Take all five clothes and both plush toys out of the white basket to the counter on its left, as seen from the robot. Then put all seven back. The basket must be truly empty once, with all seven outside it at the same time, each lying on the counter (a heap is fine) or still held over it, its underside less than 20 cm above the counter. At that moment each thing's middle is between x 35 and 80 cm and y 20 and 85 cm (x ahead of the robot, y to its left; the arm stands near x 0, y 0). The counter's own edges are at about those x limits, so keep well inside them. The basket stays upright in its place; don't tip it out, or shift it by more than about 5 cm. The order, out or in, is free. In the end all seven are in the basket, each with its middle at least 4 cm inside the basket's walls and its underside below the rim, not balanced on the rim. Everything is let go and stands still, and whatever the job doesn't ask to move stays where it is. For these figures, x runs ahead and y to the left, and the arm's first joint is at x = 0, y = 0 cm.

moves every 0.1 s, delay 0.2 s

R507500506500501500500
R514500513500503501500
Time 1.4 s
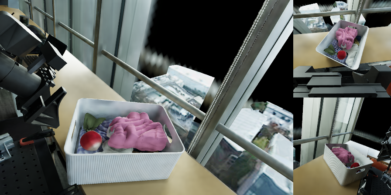C529 R456576334555570545562501422073

R531502527499506502500
R544507539498509504500
R556512549497512505500
R561513552497515504500
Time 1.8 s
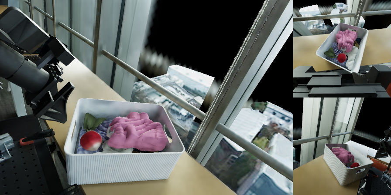C529 R461574339556569545561502421073

R558511548498516504500
R552512542497516504500
R539515530496515506500
R531520523494513507500
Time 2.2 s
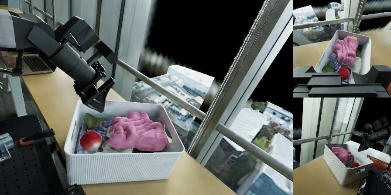C529 R482573359561569540553502415073

R519525514493511508500
R511528509492509509500
R506529505494509507500
R505529504496509505500
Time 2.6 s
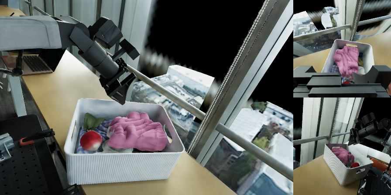C529 R496571370566567535544503410073

R496530496494509507500
R490531491492508509500
R492542492492509510500
R495553495491509510500
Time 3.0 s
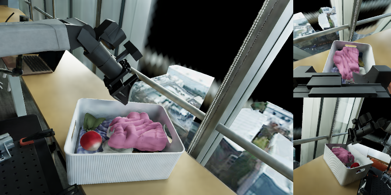C529 R498572371568567531539504408073

R498558498492509509500
R498563499492508509500
R499554500493506508500
R500540501495504505500
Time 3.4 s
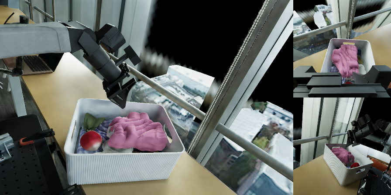C529 R497579370567571524532502405073

R501528501496503503500
R500525501496503503500
R498525500496503504500
R498526500496502504500
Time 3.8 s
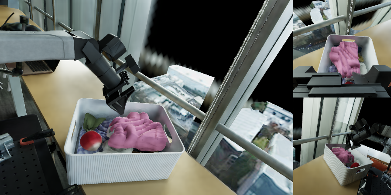C529 R497582370566572522531501405073

R497525500496502504500
R498521499497501504500
R499512499498501502500
R500503499
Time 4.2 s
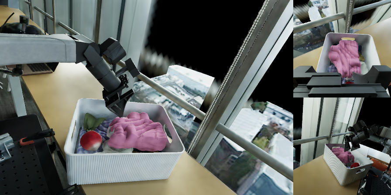C529 R497588371565574519529499404073

R500497499
R500497499
R500497500
R499497500
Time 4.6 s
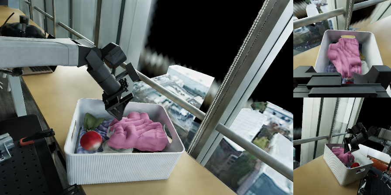C529 R497590370564575518528498404073

R499497500
R500497500
R500497500
R500497500
R499497500
R500497500
R500497500
R500497500
R500497500
R500497500
R500498500
R508502501
R516506503
R529516505501500499500
R539529507502500498500
R537547504499500501500
R532555502498499503500
R524552504499498502500
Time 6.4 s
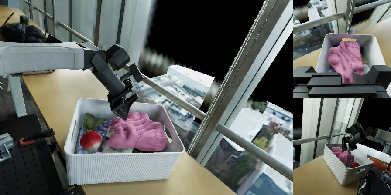C529 R504594373566573518527499404073

R517544506500497501500
R513532507502497500500
R510529505501497500500
R508529503501497501500
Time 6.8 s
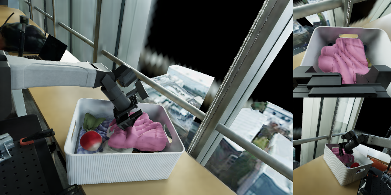C529 R509606373565574516526498403073

R506530501500497502500
R505525500499497503460
R505521500499497503460
R504519499499497503460
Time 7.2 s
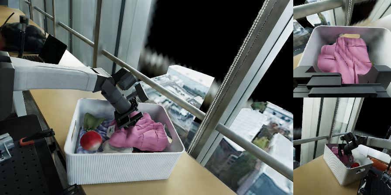C529 R510609374566573517526499403059

R504517499499497503461
R504516499499498502470
R504516498499498502473
R504515498499498502473
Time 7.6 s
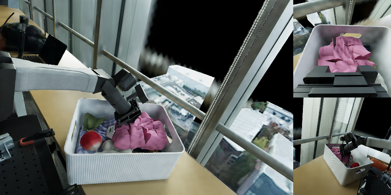C529 R510610374566573517527499404027

R503514498499498502474
R502513498
R502512497
R502511497
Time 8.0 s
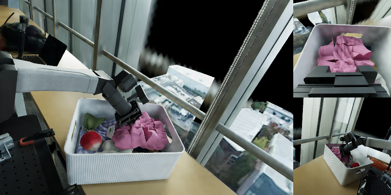C529 R510610374565573519529499404027

R501511497
R501511497
R501511497
R501511497
R501511497
R500503497
R498495496
R496476496500500501490
R494458495502500499490
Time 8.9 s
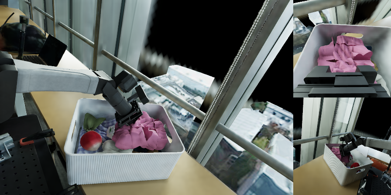C529 R511611375565573519529499404026

R493436495506499496490
R492418496510497492490
R492398497514495489490
R492379499518494485490
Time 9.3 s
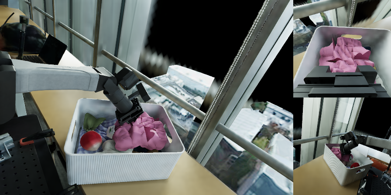C529 R510607374564574520530500405026

R492379500519494483490
R491388501519494483490
R491411502515494486490
R493429502513495488490
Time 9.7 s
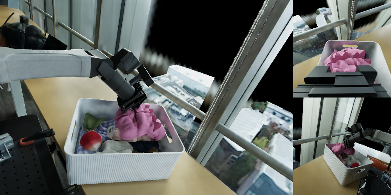C529 R511583374569564533535510407026

R494448501509497491490
R494455500507499493490
R493456499506499493490
R493456499506500493490
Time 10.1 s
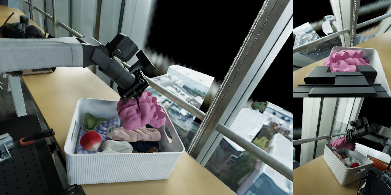C529 R511576375570560539539514409026

R493457498506500493490
R493457498506500493490
R493458498506500493490
R494463499505500494490
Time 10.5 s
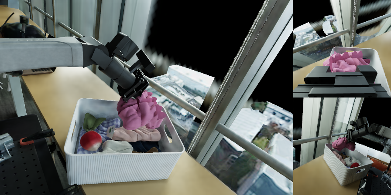C529 R511576375570559539539514409026

R496473500504500495490
R499490501
R500506501
R502515501498500503490
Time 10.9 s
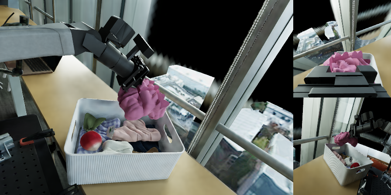C529 R509563374574551543540517410026

R502516501498500503490
R502516501498500503490
R501516502498500503490
R501515502498500503490
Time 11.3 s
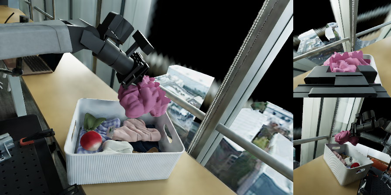C529 R509561374575550543540517410026

R501515501498500503490
R502515501498500503490
R501513501498500502490
R500510501
R500504500
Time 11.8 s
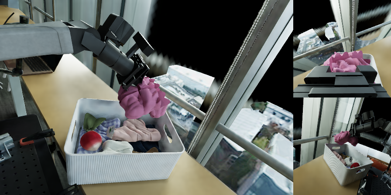C529 R510563374574551543540517410026

R501498500
R500496500
R500496500
R501496500
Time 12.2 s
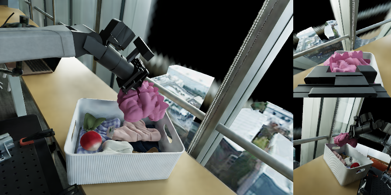C529 R509566374573553542540516410026

R493491505501498499490
R486487511501496498490
R469478523501491497490
R452469534501486496490
R434462545501481495490
R421456547501477494490
R414456544500476494490
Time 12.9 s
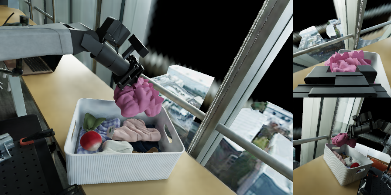C529 R503566382570553547546516413026

R412460540500475495490
R414471537499476496490
R416481536497476496490
R417491536496476497490
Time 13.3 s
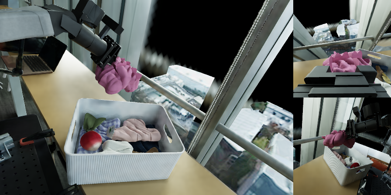C529 R477558401558549564568514428026

R418496537496476496490
R422508538496476497490
R428521540495477497490
R438540541493479498490
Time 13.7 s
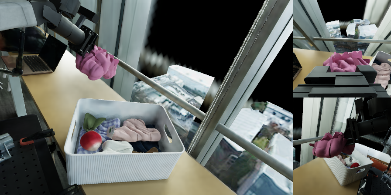C529 R447558417539550577586509450026

R446558544490481498490
R450569544490482498490
R452569543492483498490
R452560543497483497490
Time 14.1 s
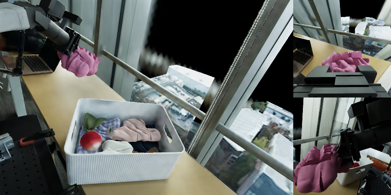C529 R429570428525555579594506466026

R452553544500483496490
R459553540502485497490
R466557536501488497490
R478556528501492498490
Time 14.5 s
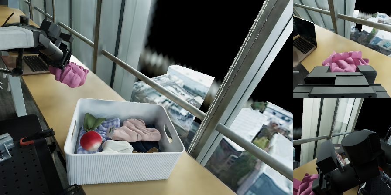C529 R414594440513562577598502482026

R488554522500494498490
R495551517500496499490
R498550513
R498540510
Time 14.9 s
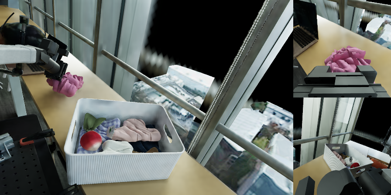C529 R407617448507565576599501490026

R498532507
R498518505501498499535
R498509504501498499535
R498505502500498499533
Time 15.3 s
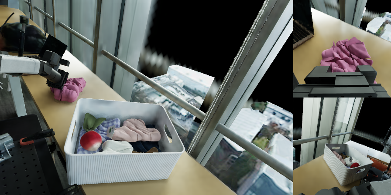C529 R407627449507565576600501490027

R498506501499498500511
R498508499
R497507499
R498506500
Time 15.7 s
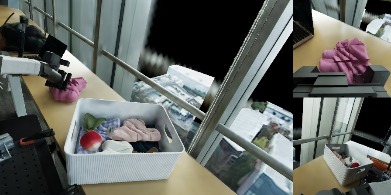C529 R407627450507564577600500491060

R498503500
hold
R499498500
R499496500
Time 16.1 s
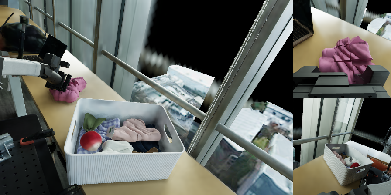C529 R406630450506565576600500492060

R499497500
R500498500
R499498499
hold
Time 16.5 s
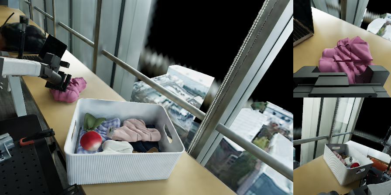C529 R406629450506564576600500492060

R499502498
R500502498
R500501498
hold
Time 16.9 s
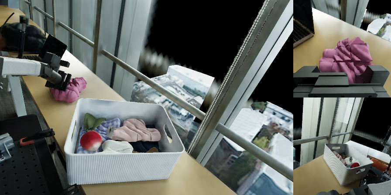C529 R406629450506564577600501492060

hold
hold
hold
hold
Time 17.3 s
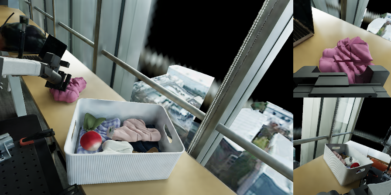C529 R406629450506565576600501492060

hold
R499491498
R499482495
R500461489
R501439484501501500500
R514417473502505500500
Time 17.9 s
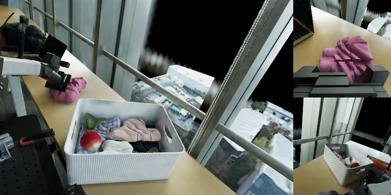C529 R406630449505567574600501492060

R527402466503510500500
R543404459502515500507
R559417453501520501507
R569434446497524501508
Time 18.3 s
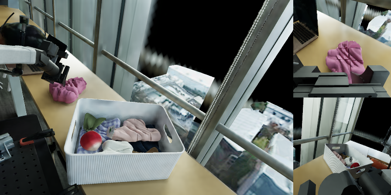C529 R408606442507566575600501490062

R572443443495526501500
R570446441496527501506
R566442440500528501500
R567444437501529500500
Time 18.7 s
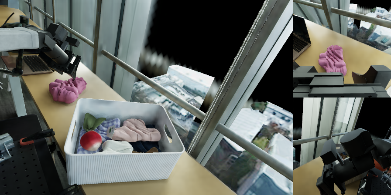C529 R429591429521569570595502470070

R570447435502530499500
R574460434501531499500
R575471433500532500500
R575479433500532500500
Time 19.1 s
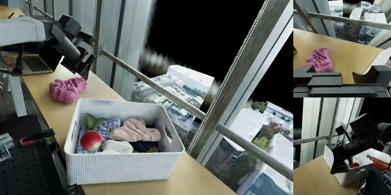C529 R450580412537570561585502447072

R573480433501532499500
R572478434503532497500
R571476435505532495500
R567483439505530495500
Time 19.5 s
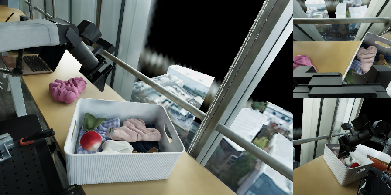C529 R471581396549574547568501427072

R563490442504529495500
R548509456501525498500
R535527469497521501500
R521539484497516502500
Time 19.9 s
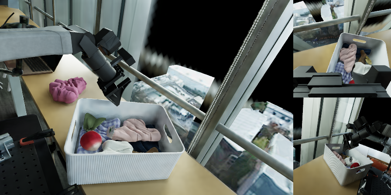C529 R494581376562573530543501410072

R512549494497512503500
R508541497498509501500
R509529499500508498500
R511513502502507495500
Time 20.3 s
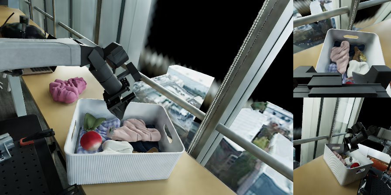C529 R496593371559578520534498406072

R511505503503506495500
R511499503503505495500
R510498502502504495500
R509499501502504495500
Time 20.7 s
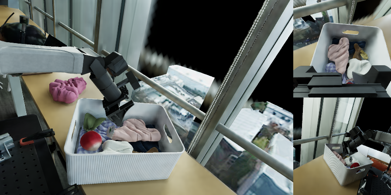C529 R497597371560578518532498405072

R508499501502504496500
R506500500501504497500
R504499499501503498500
R502500500
